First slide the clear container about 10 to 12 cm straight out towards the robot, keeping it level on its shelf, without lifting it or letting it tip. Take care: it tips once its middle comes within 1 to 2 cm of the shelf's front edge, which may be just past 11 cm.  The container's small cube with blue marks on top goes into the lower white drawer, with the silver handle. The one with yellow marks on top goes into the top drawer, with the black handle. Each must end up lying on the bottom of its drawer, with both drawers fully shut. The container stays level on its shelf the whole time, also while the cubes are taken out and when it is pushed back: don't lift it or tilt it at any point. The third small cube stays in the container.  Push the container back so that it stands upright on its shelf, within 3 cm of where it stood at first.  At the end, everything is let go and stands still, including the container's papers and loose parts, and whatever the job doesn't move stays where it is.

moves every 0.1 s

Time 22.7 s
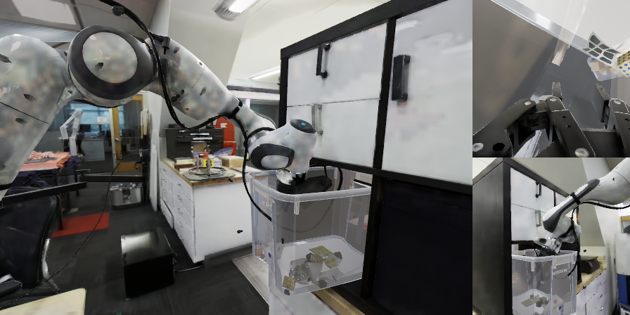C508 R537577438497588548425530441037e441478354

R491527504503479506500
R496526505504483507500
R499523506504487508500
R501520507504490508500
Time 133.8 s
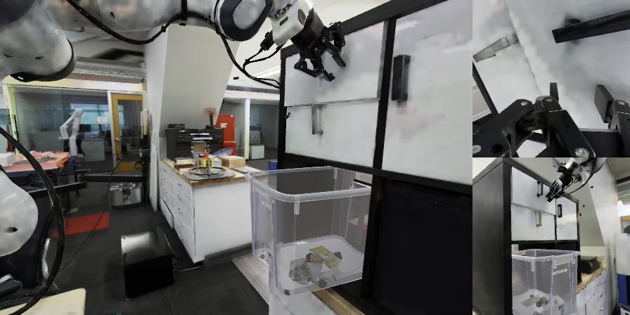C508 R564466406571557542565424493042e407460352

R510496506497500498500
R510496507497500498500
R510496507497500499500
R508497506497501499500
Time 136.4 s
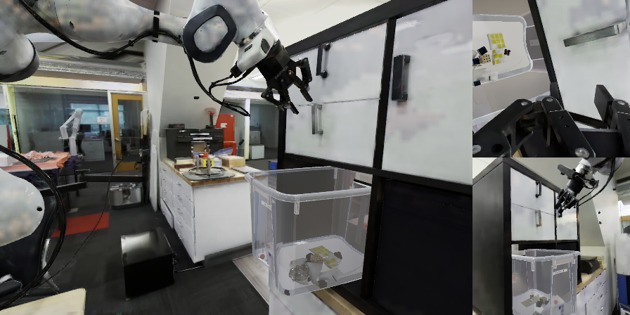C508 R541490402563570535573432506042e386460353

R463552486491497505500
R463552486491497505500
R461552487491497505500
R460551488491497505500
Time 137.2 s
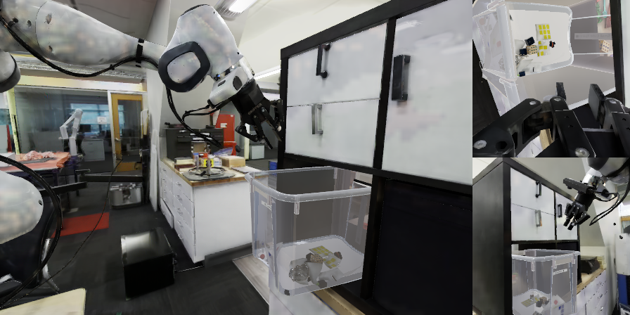C508 R524514399554579528579441515028e372464357

R457546493491497505476
R457547494491496505480
R458546495492496505484
R465550497492496506487
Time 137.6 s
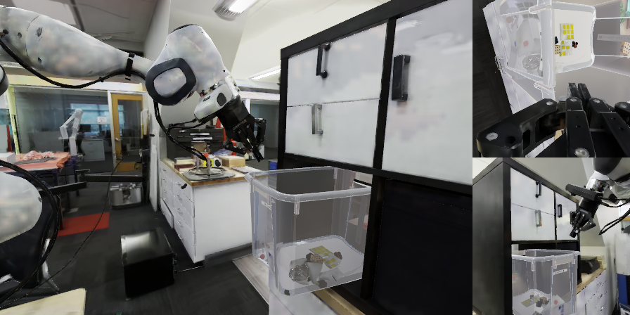C508 R513525400550583524581445520005e365467359

R472554499491497506495
R479551499492497506500e494509511
R490552500492497505500
R500552499492498505500
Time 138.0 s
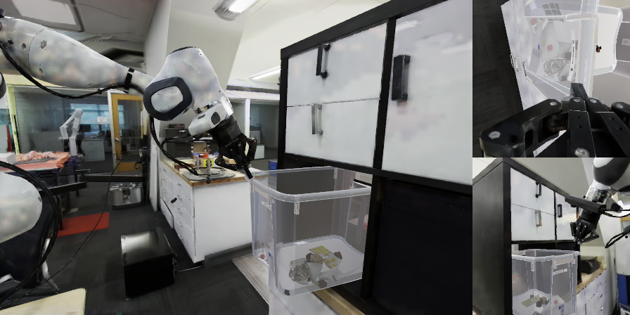C508 R508538402545587520584451525000e365469361

R505545498493498504500
R513536501495498503500
R520525506497497502500
R522516509499497501500
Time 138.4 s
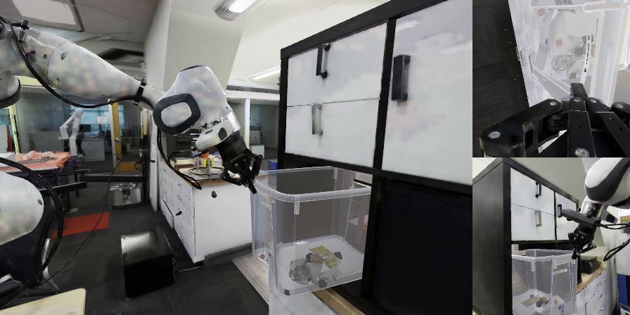C508 R512547402544589515585454526000e370470365

R522510510499496501500
R523507509499494501500
R526505508499493501500
R531505508499492501500
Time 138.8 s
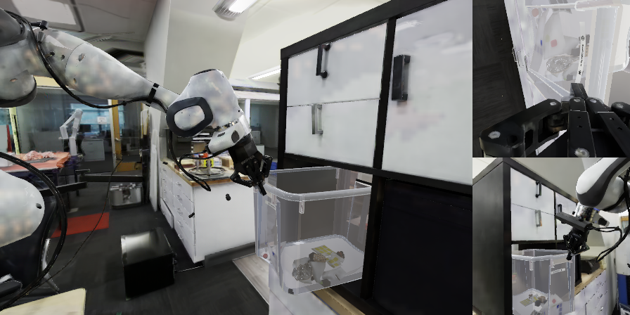C508 R519548403543589516585454526000e378469367

R532504507499491501500
R527503507499491501500
R523501507499492501500
R519500508499492500500
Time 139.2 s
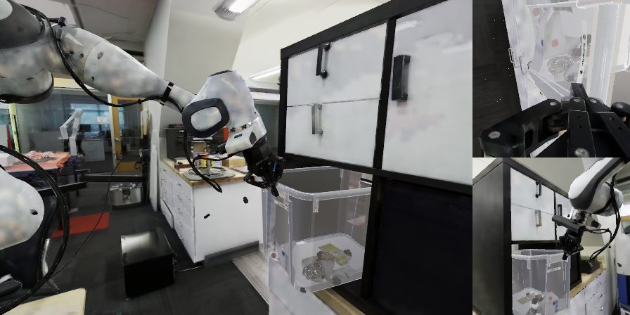C508 R528549404542589518584455529000e388467367

R516500508498492500500
R513501507498493500500
R509501506498493500500
R508501505498494500500
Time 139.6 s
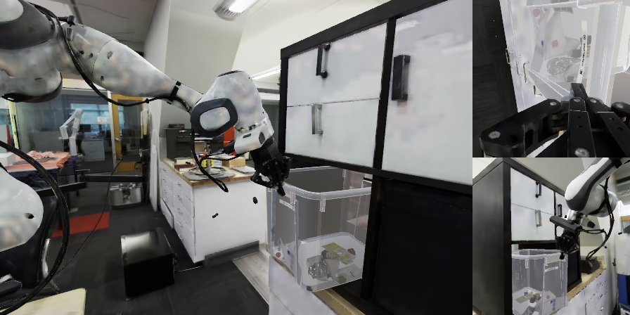C508 R532549405541589519584455531000e392467367

R507501505498494500500
R508501505498494500500
R508501505498493500500
R506501504498494500500
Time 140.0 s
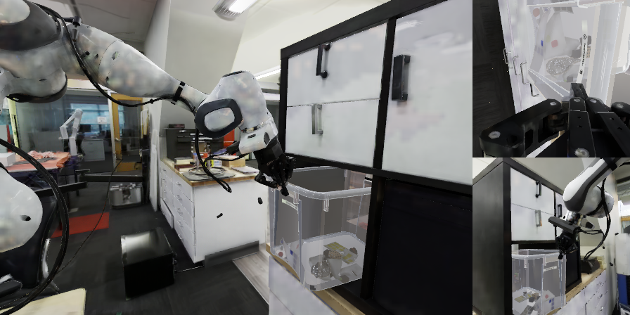C508 R534549405541589519583455532000e395467367

R503500504498494500500
R500500504498495500500
R499500504498495500500
R498500504498495500500
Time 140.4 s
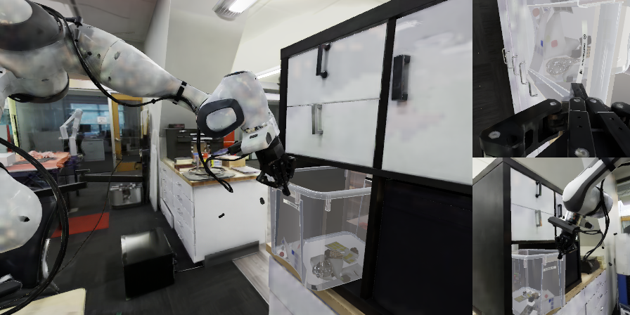C508 R535549405541589519583455533000e396467367

R498501503498495500500
R498501503499496500500
R499501502499497500500
hold
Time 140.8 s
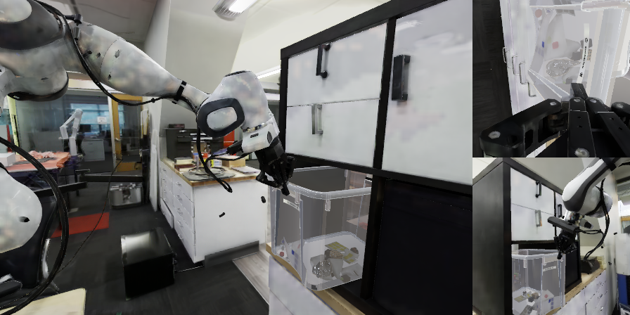C508 R535549406540589519582455536000e396467366

hold
hold
hold
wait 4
R488500493
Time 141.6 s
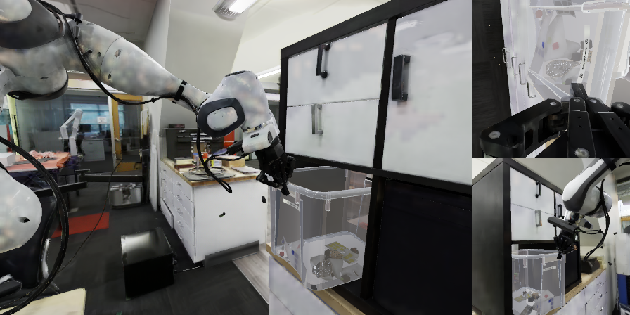C508 R535549407540589520581455537000e396466365

R476499488
R465492483500500500528
R458488480500500501528
R458486480500500501525
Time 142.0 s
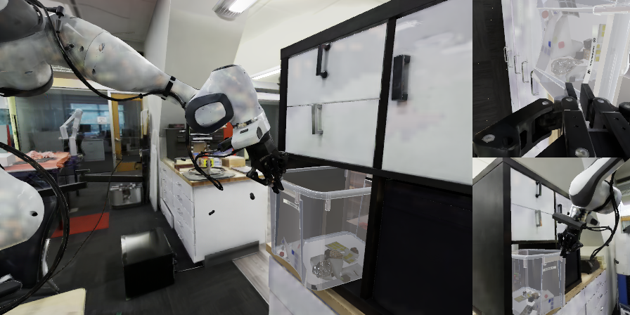C508 R528546404541589520581454537016e389465363

R468492483500500502517
R462486480499501502540
R455478475498501502532
R461480479498501501531
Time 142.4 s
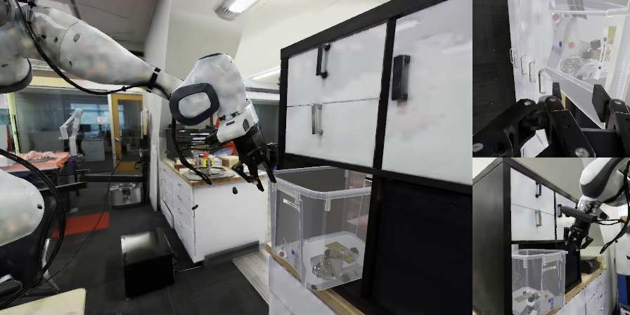C508 R519541399540589521581455537042e380463359

R471486485499501500522
R480495490499501500514
R486500492500501501505
R488501493
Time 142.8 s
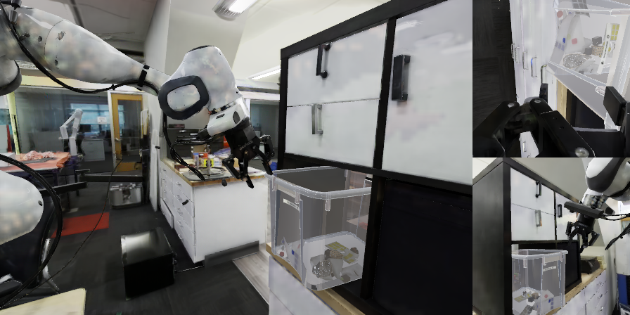C508 R516538397541589519581454538060e374465359

R489500495
R491499497
R493499499
R496500500
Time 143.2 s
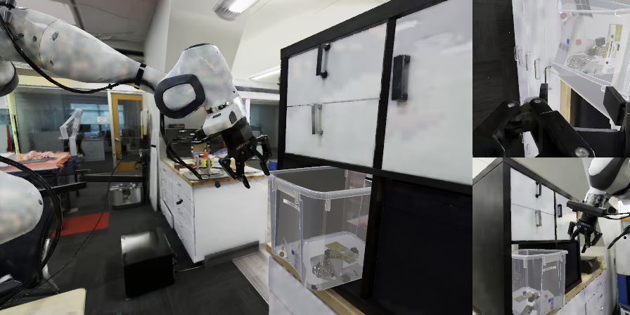C508 R514538396540589520581455537060e372465359

hold
hold
hold
hold
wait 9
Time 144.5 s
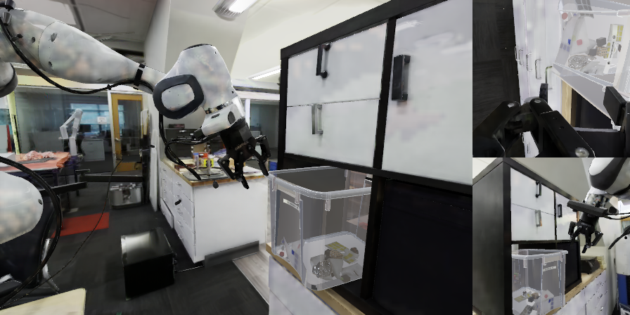C508 R513538396540589520581455537060e371466359

hold
hold
hold
hold
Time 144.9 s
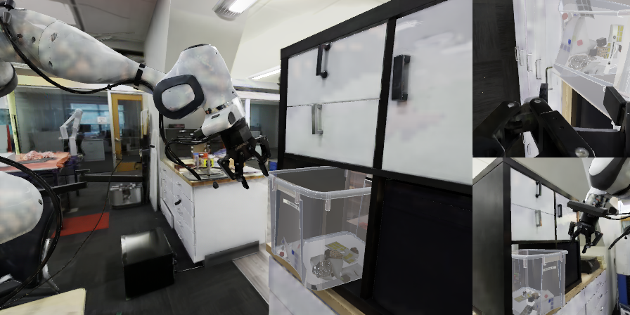C508 R513539396540589520582455537060e371466359

done
